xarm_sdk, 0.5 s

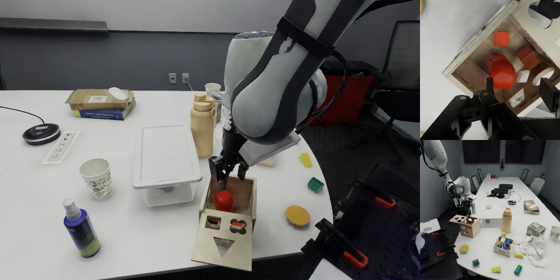R 429 151 188, 0 1 -100, 16 99 1, 58. Camera 180 496 611, 57 -59 -58, -70 -72 4
arm.set_servo_cartesian([429.2, 150.5, 188.5, 179.6, 0.0, 170.9])
arm.set_gripper_position(555)

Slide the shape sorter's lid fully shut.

arm.set_servo_cartesian([404.8, 185.4, 187.0, 179.9, -0.1, 171.1])
arm.set_gripper_position(118)
